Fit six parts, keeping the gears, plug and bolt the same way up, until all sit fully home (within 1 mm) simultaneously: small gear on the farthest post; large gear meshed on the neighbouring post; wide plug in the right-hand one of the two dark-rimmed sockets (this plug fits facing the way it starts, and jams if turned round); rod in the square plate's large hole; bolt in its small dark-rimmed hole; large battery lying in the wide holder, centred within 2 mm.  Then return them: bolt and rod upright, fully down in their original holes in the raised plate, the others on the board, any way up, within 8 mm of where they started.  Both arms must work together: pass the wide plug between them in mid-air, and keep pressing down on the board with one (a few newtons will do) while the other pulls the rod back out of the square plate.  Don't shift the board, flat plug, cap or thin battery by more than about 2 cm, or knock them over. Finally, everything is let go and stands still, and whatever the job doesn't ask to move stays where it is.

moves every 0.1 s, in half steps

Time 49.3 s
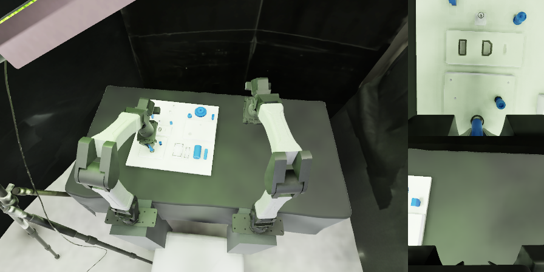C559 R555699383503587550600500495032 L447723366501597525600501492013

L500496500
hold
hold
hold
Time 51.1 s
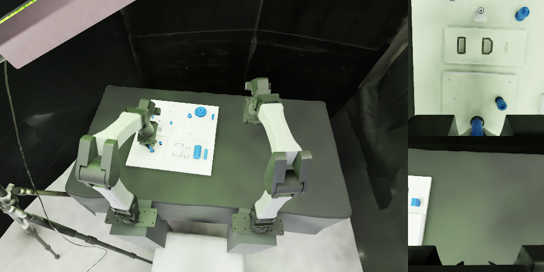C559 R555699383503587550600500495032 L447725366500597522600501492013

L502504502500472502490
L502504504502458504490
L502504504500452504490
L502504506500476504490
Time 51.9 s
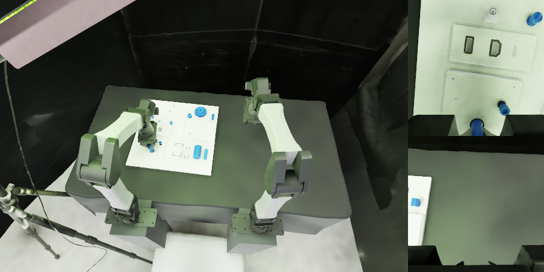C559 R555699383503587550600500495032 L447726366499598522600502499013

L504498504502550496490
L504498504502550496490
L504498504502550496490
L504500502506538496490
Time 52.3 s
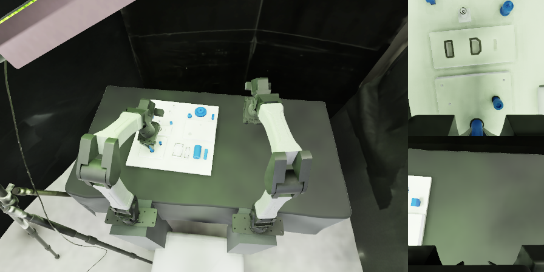C559 R555699383503587550600500495032 L447726366505598521597500476013

L502502498510524496490
L502504498514512495490
L502502498518506495490
L502500498518504495490
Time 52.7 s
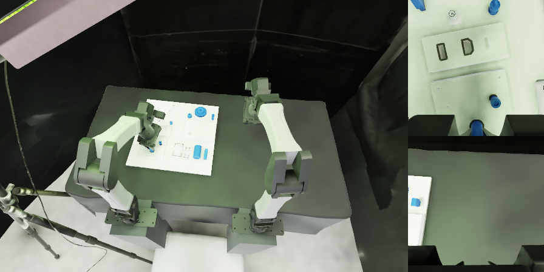C559 R555699383503587550600500495032 L447727366508596527595500470013

L502502498518502495490
L502502500512502495490
L502502500508502496490
hold
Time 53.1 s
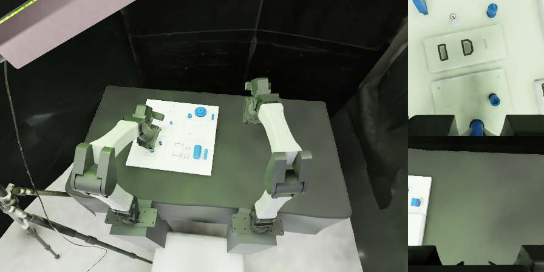C559 R555699383503587550600500495032 L447727365510594531595500469013

hold
hold
hold
hold
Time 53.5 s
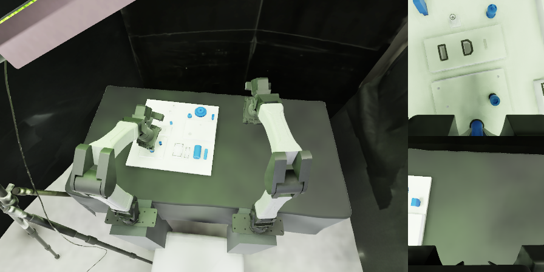C559 R555699383503587550600500495032 L447727365510594532595500469013

hold
hold
hold
L502498500500500500540
L502496500500500500540
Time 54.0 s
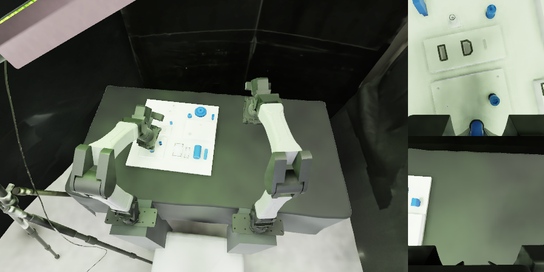C559 R555699383503587550600500495032 L447727365511594533595500468028

L502494500500498500536
L502492502500498500515
L502474506506498500500
L502458510514500497500
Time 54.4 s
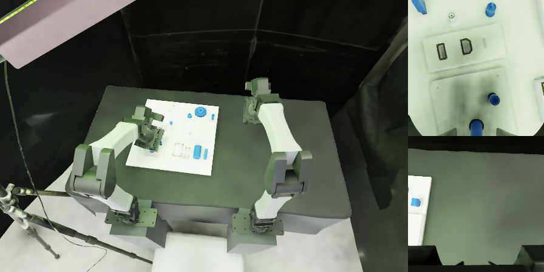C559 R555699383503587550600500495032 L447727365511594533595500468054

L503442514520500497500
L503430514524498497500
L503428512526498497500
L502430510524498497500
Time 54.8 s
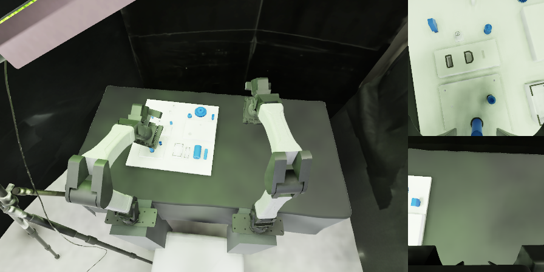C559 R555699383503587550600500495032 L447719367513589543595502468054

L502442500502498500500
L503454490480498505500
L527462485466496506500
L553470479460492508500
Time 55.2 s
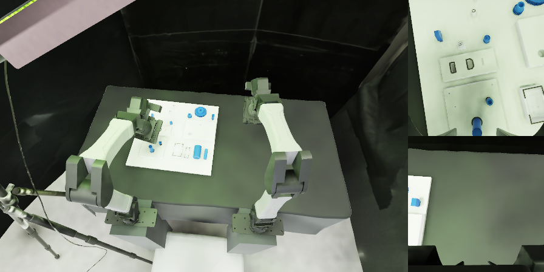C559 R555699383503587550600500495032 L449713369513591540595500468054

L575484468462488508500
L584488462466484508500
L572488466472480509500
L569486477477476511500
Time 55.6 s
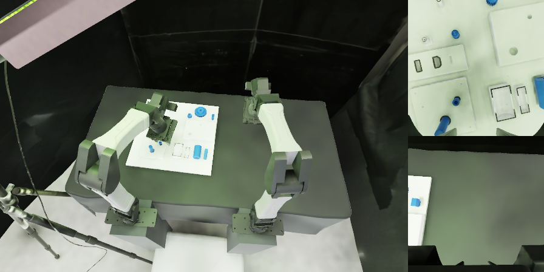C559 R555699383503587550600500495032 L464713366513596526595496469054

L571484484481474511500
L570484489483476511500
L571484486485476511500
L573484486483476511500
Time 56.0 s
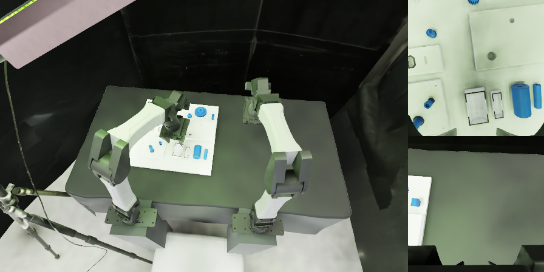C559 R555699383503587550600500495032 L477713365510598519597495476054

L567484487485478513500
L569490487485478513500
L565496483485480513500
L545496486489482513500
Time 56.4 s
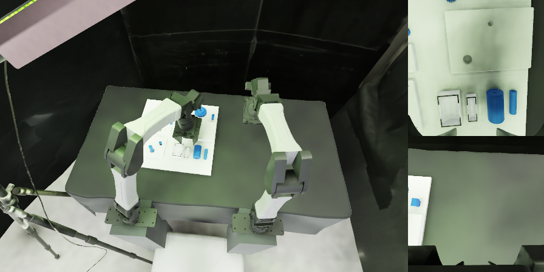C559 R555699383503587550600500495032 L490713365508599513598495483054

L539502486489484513500
L533502486491486512500
L536502490493488510500
L526500491495490510500
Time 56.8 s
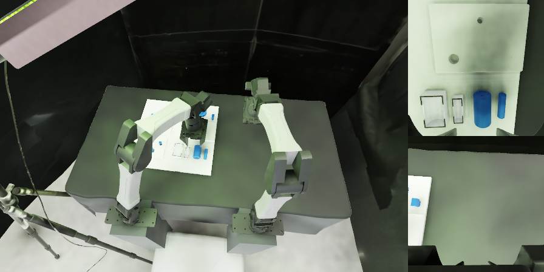C559 R555699383503587550600500495032 L496715364505599509599496488054

L514504491497492510500
L506506494498494508500
L504510496498494508500
L506514496498496508500
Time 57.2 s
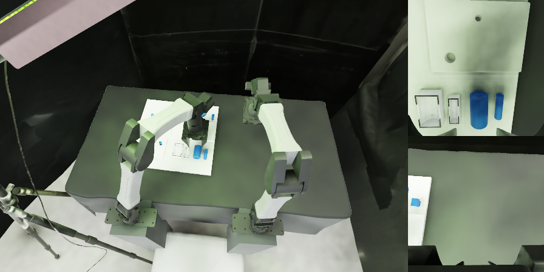C559 R555699383503587550600500495032 L497716364505600508599496490054

L508520496498496508500
L508524496498496508500
L508524496500498508500
L508522496500498506500
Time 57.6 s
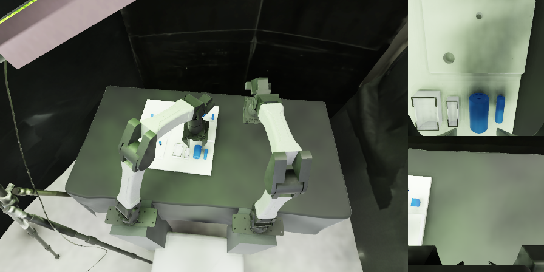C559 R555699383503587550600500495032 L497719363504600507599497490054

L508516496500498506500
L508510498500498506500
L508508498500498506500
L506506498500498506500
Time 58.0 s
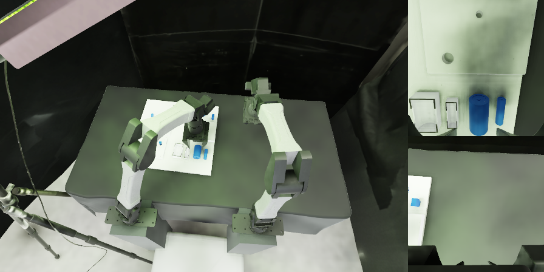C559 R555699383503587550600500495032 L498720363504600506600497491054

L506506498500498506500
L506504498502498506500
hold
L498494504
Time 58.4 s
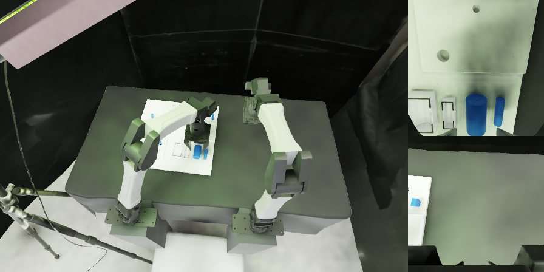C559 R555699383503587550600500495032 L499721362502600506600499491054

L496492506
L498492506
L498494504
L498496500
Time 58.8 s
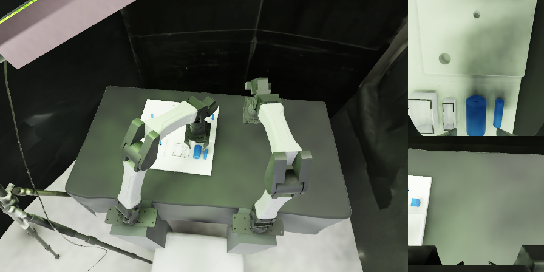C559 R555699383503587550600500495032 L499721363501600508600499491054

L496498498
L496498496
L496498496
hold
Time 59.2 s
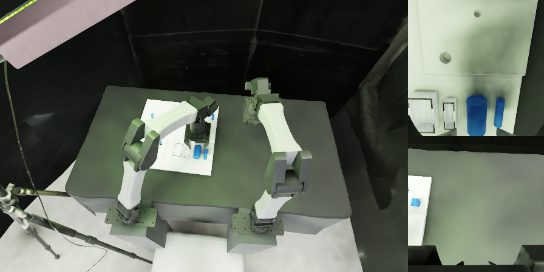C559 R555699383503587550600500495032 L499721363501600507600500491054

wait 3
L502512500
L502520500
L502528500
L502530500
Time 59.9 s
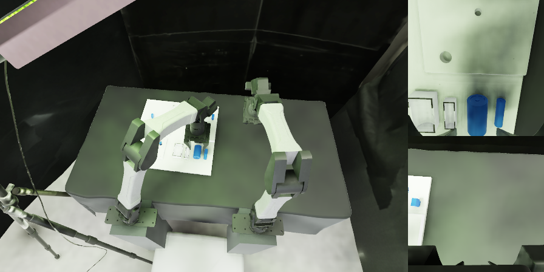C559 R555699383503587550600500495032 L498721363500600507600500491054

L502534500
L502536502
L502538502
L502540502
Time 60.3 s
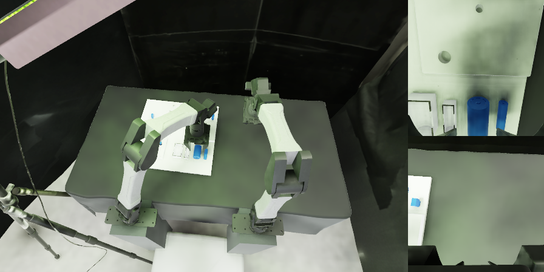C559 R555699383503587550600500495032 L498724362500600507600500491054

L504536502
L504530504
L504526504
L502522502
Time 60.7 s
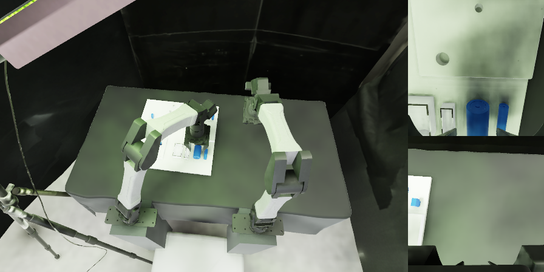C559 R555699383503587550600500495032 L498725363501600507600500491054

L502522500
L500522500
L500520500
L502512500
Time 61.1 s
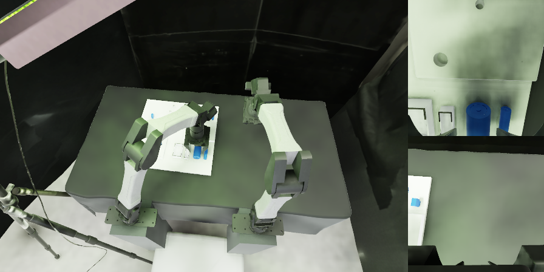C559 R555699383503587550600500495032 L498727362500600507600500491054

L502504502
hold
hold
hold
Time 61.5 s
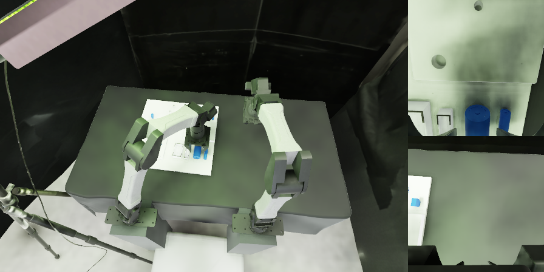C559 R555699383503587550600500495032 L499728363501600508600500491054

hold
L500498498498502500460
L500498498498502500460
L500498498498500500461
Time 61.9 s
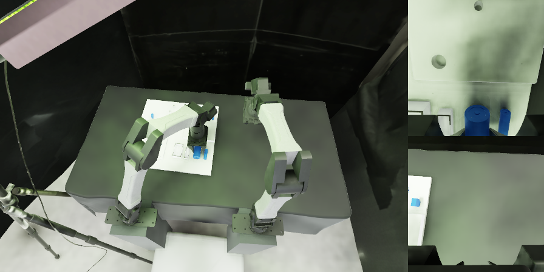C559 R555699383503587550600500495032 L499728363501600508600500491030

L500498498498500500471
L500498498498500500472
L500498498498500500472
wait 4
L500488498
L500478500
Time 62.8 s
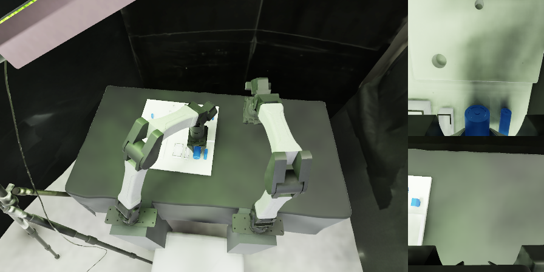C559 R555699383503587550600500495032 L498728362500600507600501491030

L500456502
L500438502
L488430503
L472428499498502500490
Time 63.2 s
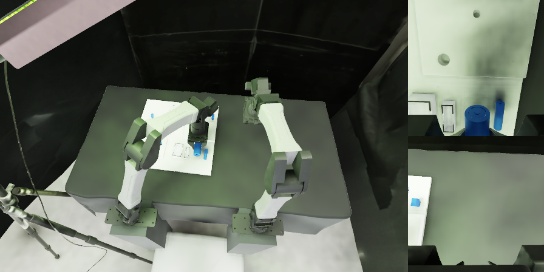C559 R555699383503587550600500495032 L499721363500600506600501491030

L448442499492502500490
L428452504488504501490
L418462506486504499490
L418464506488506497490
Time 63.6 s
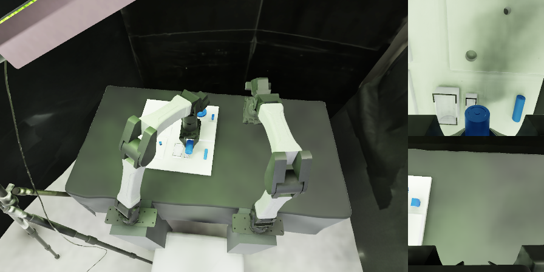C559 R555699383503587550600500495032 L488718364496600498600503492030

L450466503494506494490
L458470502496508494490
L462472500496508492490
L460472502496508492490
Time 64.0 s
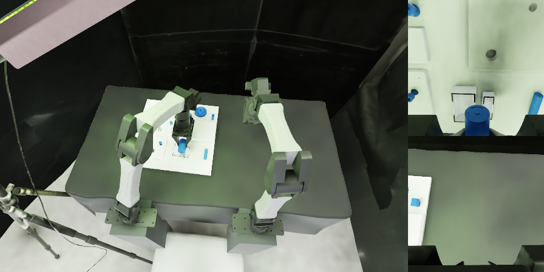C559 R555699383503587550600500495032 L482717365496600493599503490030

L466474504498504494490
L478486503502504494490
L490494501504504494490
L496500500504504494490
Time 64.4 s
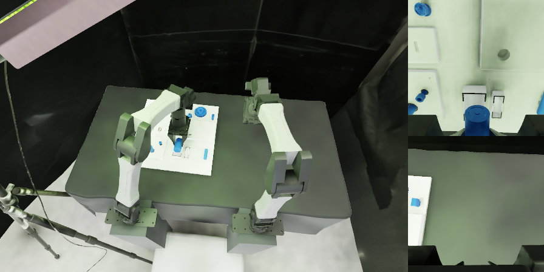C559 R555699383503587550600500495032 L478717365496599490599502488030

L494506500504502494490
L494508502504502494490
L494510506504500494490
L495512510506500494490
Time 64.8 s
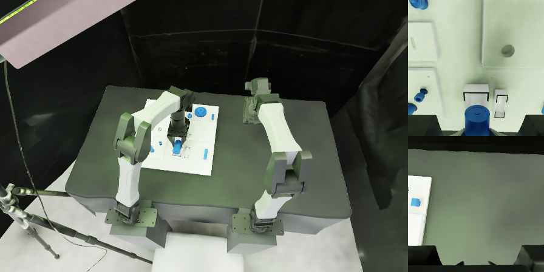C559 R555699383503587550600500495032 L477719364496599488599503488030

L497510510506500494490
L496508508506500494490
L498504508506500494490
L500502508506500494490
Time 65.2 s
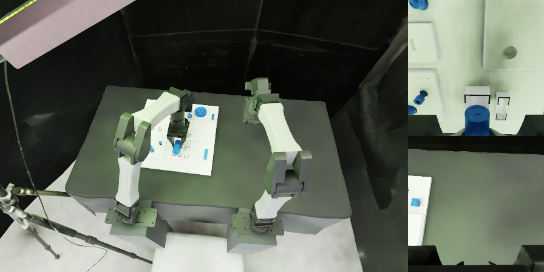C559 R555699383503587550600500495032 L476720364496599488599503488030

L498502508506500494490
L498502508506500494490
L500498508506500494490
L502494508506500496490
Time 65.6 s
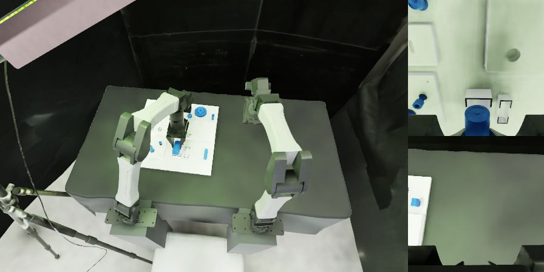C559 R555699383503587550600500495032 L476721365497599488599501488030

L504490506506500496490
L502488502
L500488500
L500490498
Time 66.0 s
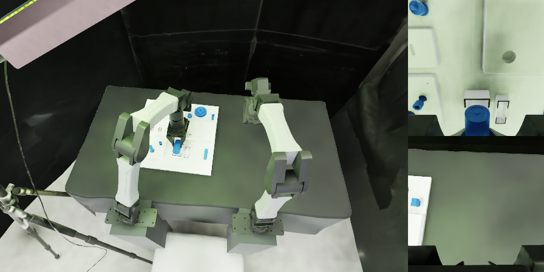C559 R555699383503587550600500495032 L477720365499600490599500488030

L500496498
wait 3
L498508498496500502490
L498514496494500504490
L498520496492500504490
L496526494490500504490
L496526494490500504490
L498526494492500504490
L498526500494500502490
L500528506498498500490
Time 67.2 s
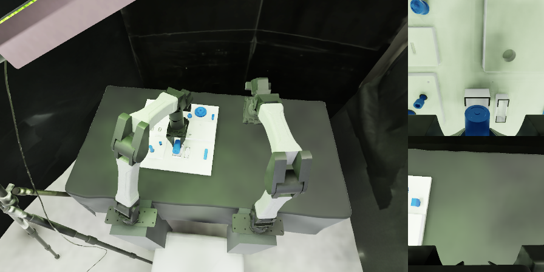C559 R555699383503587550600500495032 L476720365499600490599500488030

L502526510
L502524510
L500524508500498502490
L500528506502498502490
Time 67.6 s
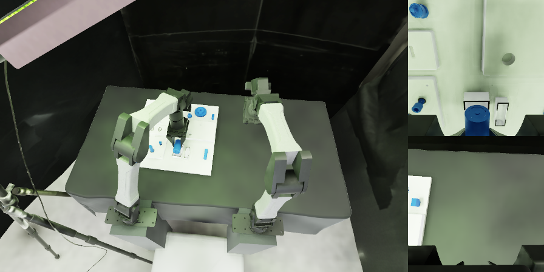C559 R555699383503587550600500495032 L477721366500600492599499488030

L500532502506498502490
L500532500512498501490
L502524504520498499490
L502520506526498499490
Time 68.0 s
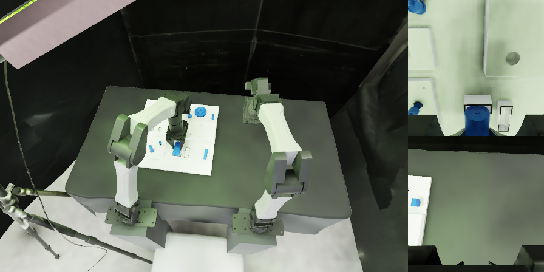C559 R555699383503587550600500495032 L476724365502600497599497488030

L502522504524498501490
L500526504520498503490
L500528504512498507490
L502530504508498510490
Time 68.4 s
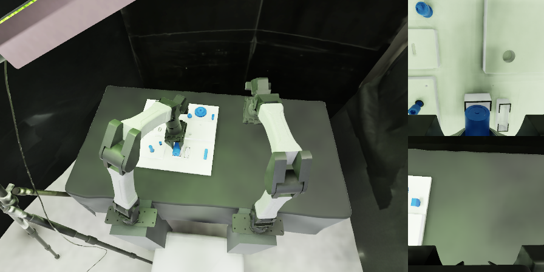C559 R555699383503587550600500495032 L476723364506600506599495488030

L500530504504498510490
L500530504502498510490
L502530504502498510490
L502530504502498510490
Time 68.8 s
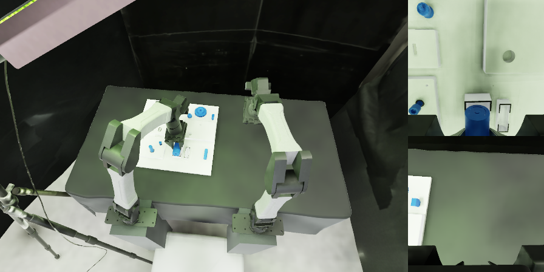C559 R555699383503587550600500495032 L476723364505600507599496488030

L500530504500498508490
L500528504500498506490
L500528504500498506490
L500528504500498506490
L500528504500500506490
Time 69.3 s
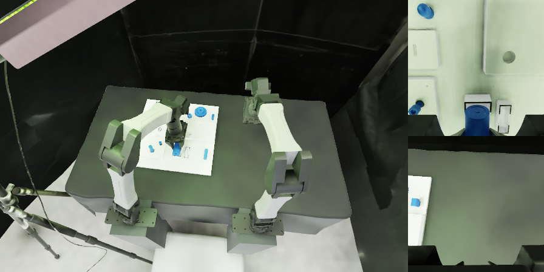C559 R555699383503587550600500495032 L476724365504600508599497488030

L500528504498500506490
L500526502498500506490
L500526502498500506490
L500526502498500506490
L500526504498500506490
L500526504498500506490
L500526504498498506490
L500526502498498506490
L500524502
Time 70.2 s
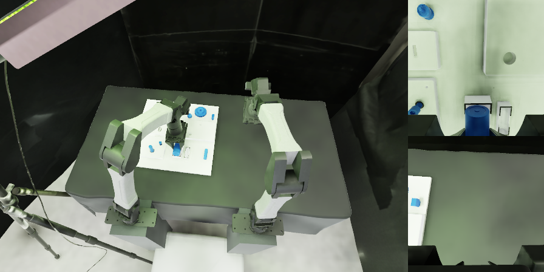C559 R555699383503587550600500495032 L476724365504600508599497489030

L500522502
L500522502
L500520500
L500520500
L500520500
L500520500
L500520500
L500520500
L500520500
L500520500
L500520500
L500508500
L500494500
L500482500
L500470500
L500446500498500502490
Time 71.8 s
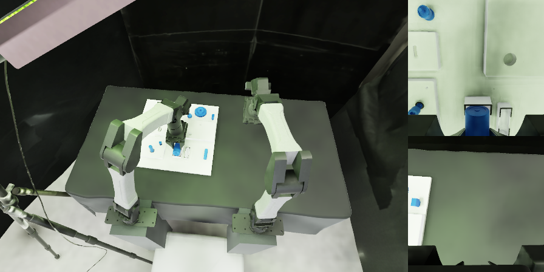C559 R555699383503587550600500495032 L476724365503600508599498489030

L500422498500500500490
L522420493
L541426486500500498490
L561442481
